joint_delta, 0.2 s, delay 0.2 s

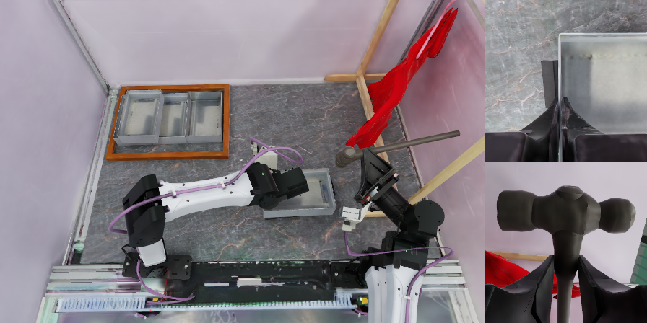R joints -14 16 21 6 -55 -97, 225 -235 328, 74 67 10, -26 14 96, 25. L joints -68 99 82 -61 -36 -70, 197 4 151, 60 5 -79, 9 -100 0, 3. Camera -165 30 998, 48 4 -88, 5 -100 -2

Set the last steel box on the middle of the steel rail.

R499501504506500501475 L504471491506474478497
